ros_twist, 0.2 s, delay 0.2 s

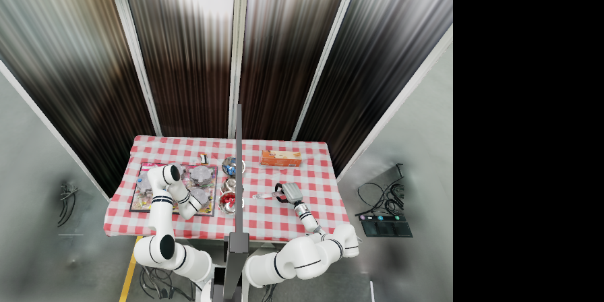R 414 -227 74, 7 74 -67, 89 26 38, 24, tips -22 100 110, -39 121 136, -35 88 77, -47 85 61, -66 89 51. L 409 325 120, 25 -11 -96, 74 66 12, 97, tips 9 74 136, 22 157 141, 29 86 94, 42 85 73, 60 88 60. Camera -195 20 1352, 56 2 -83, 7 -100 2

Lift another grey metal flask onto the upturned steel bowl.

right_twist: {linear: {x: 0.000, y: 0.000, z: 0.000}, angular: {x: 0.00, y: 0.00, z: 0.00}}
right_gripper: {position: 0.000}
right_thumb: {thumb_x: 0.000, thumb_y: 0.000, thumb_z: 0.000}
right_index: {index_x: 0.000, index_y: 0.000, index_z: 0.000}
right_middle: {middle_x: 0.000, middle_y: 0.000, middle_z: 0.000}
right_ring: {ring_x: 0.000, ring_y: 0.000, ring_z: 0.000}
right_little: {little_x: 0.000, little_y: 0.000, little_z: 0.000}
left_twist: {linear: {x: -0.051, y: 0.002, z: -0.012}, angular: {x: -0.06, y: -0.11, z: 0.11}}
left_gripper: {position: 0.103}
left_thumb: {thumb_x: 0.000, thumb_y: 0.000, thumb_z: 0.000}
left_index: {index_x: 0.000, index_y: 0.000, index_z: 0.000}
left_middle: {middle_x: 0.000, middle_y: 0.000, middle_z: 0.000}
left_ring: {ring_x: 0.000, ring_y: 0.000, ring_z: 0.000}
left_little: {little_x: 0.000, little_y: 0.000, little_z: 0.000}
